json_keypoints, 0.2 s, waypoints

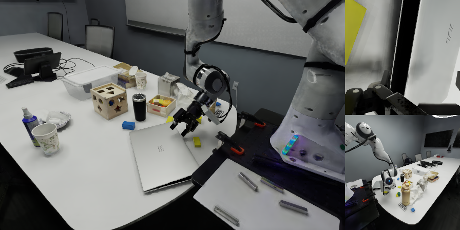R 432 66 53, 22 68 -70, 21 66 72, 88. Camera 5 609 591, 54 -65 -54, -75 -66 4
{"arm": {"points": [406.4, -16.0, 136.2, 421.1, 30.4, 14.0, 443.7, 101.8, 91.1]}}

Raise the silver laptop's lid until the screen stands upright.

{"arm": {"points": [415.3, -5.8, 134.4, 429.1, 39.0, 11.5, 452.0, 111.5, 87.6]}}
